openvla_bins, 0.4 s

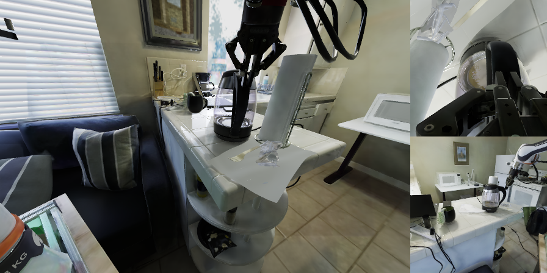R 109 -144 340, -1 72 69, -100 -6 4, 11. Camera 227, 3 -90 -43

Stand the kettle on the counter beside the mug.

129 115 145 129 129 128 158
